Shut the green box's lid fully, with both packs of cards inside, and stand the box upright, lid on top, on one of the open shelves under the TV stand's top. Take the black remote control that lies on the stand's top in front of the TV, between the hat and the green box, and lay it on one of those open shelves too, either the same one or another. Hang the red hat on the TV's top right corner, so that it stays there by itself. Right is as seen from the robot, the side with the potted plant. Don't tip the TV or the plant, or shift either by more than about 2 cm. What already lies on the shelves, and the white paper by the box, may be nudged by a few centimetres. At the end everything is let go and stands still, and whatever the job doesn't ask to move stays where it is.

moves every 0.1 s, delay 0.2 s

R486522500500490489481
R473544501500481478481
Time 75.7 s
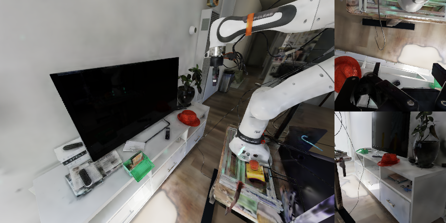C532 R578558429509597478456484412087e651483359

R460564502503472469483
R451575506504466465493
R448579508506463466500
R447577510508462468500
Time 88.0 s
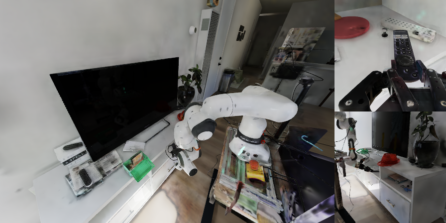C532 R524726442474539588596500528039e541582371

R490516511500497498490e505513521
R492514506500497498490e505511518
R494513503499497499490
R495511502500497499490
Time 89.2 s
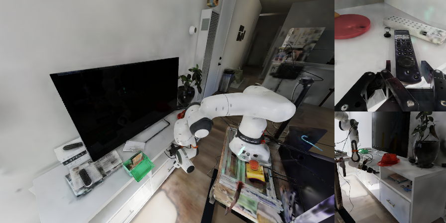C532 R520730449472540588595500530055e543586379

R500499499
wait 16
R505494484500499499500
R510489468501498499500
R511480457505493495533
R510472451509488492533
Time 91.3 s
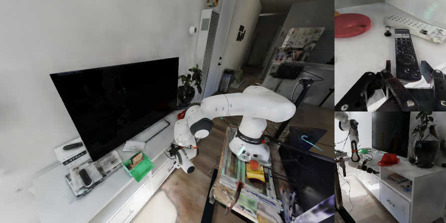C532 R521730446471539587595499532055e543586376

R506463453515482487530e496480459
R502457457520477484521e498481457
R495455460524474482513
R489456461526472482500
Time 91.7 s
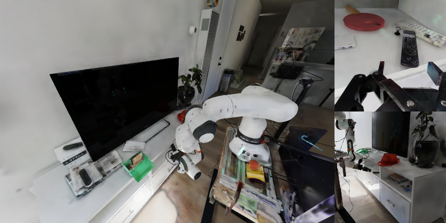C532 R522723432458531585586484548083e543584365

R481458459527470482500
R476460457528469483500
R472460457529469484500
R470460457530469485500e511490463
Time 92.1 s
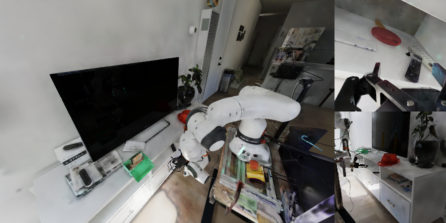C532 R519712421440519578567459561088e545582353

R469460456531469486500e512489467
R470461456532470487500
R470461456533471489500
R469460453533471490500
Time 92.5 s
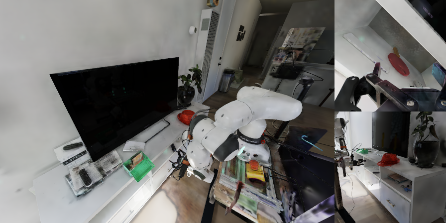C532 R508700406417505555535428560088e550581338

R469460449534472492500e516485468
R470459446535472494500e515483470
R473459444536473497500
R474459444537474499500
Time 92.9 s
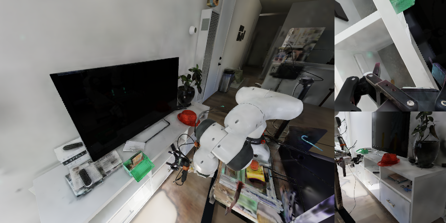C532 R498689390404497527514408538088e556579328

R476459441537474501500
R477459439538474502500e520483473
R485471457527482502500e511485483
R493483478515491501500
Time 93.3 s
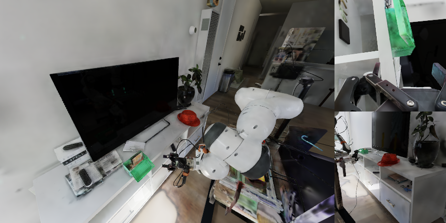C532 R491678375400491500509401509088e561576321

R498492495507498500500
R500497501504500499500
R500499502
R499499502
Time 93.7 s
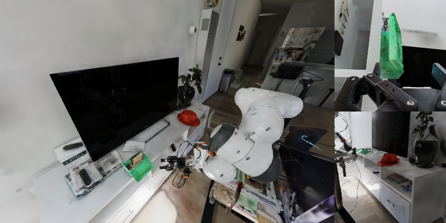C532 R488673366401491486510401493088e565574316

R499498502
R499498502
R499499502
R499500503
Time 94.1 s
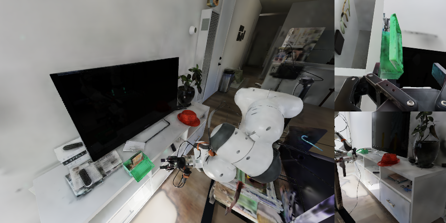C532 R488672366401491486510401491088e564574316

R499501502
R500501502
hold
R501502499
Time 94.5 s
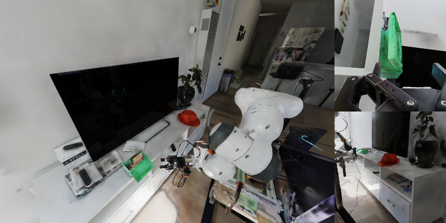C532 R488672367401492487510401491088e564573317

R501502499
R501502499
R489501497
R477499495
R468498495
R462498496e484490514
R464499498e482490516
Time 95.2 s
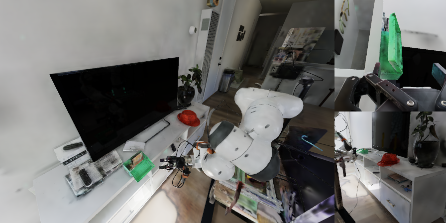C532 R486672366401491486510401491088e563572317

R468500501
R477501503
R486503502
R493505500500501499460
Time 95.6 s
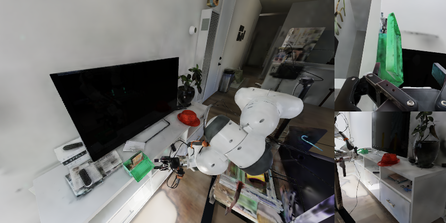C532 R477670364401491486511401491088e559569321

R496506499500500499460
R496506499500500499460
R496506499500500499460
R496505498500500499460
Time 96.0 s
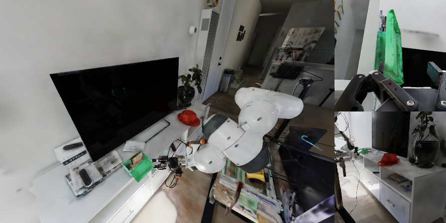C532 R475670365401491487511401492071e558568322

R497503499500500500460
R499502499501499500460
R500501500501499500462
R500501501501499500471
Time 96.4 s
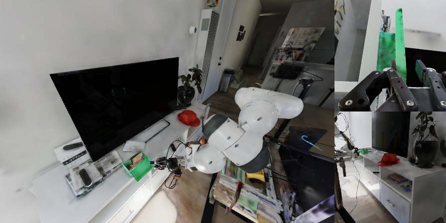C532 R474671364401491488510401492030e558568322

R501501500500499500480
R501501499500499500485
R501501499500499500485
R501501499500499500485
